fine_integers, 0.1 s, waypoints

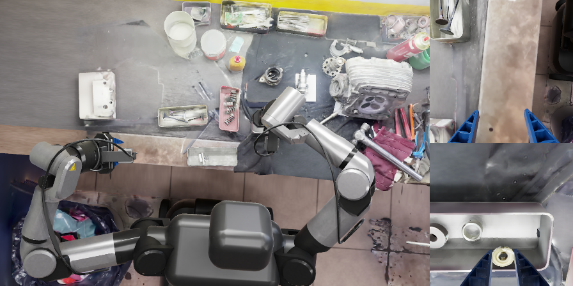R 400 -121 52, 0 1 -100, -7 100 1, 21. L 257 347 133, 17 -38 -91, -98 -11 -14, 44. Camera 246 44 1403, 4 0 -100, 8 -100 0
39985,-12066,5187,-1097,31363,189,2100,25677,34719,13342,21484,-19696,5880,4419

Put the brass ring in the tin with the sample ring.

39814,-12028,2174,-1176,31388,117,0,25713,34675,13352,21374,-19850,5869,4526
